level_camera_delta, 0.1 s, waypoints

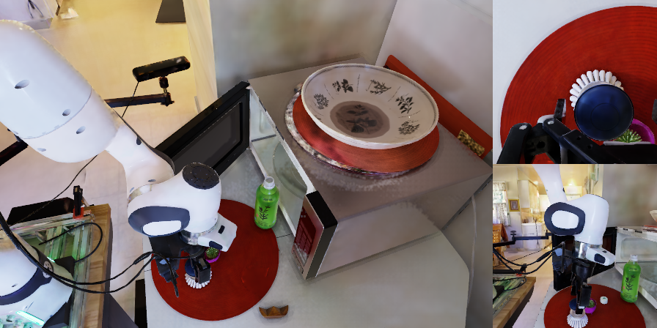R -139 781 343, -16 98 -8, -44 0 90, 88. Camera 851, 0 74 67, 100 0 0

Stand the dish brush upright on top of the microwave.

R501505497500500500500
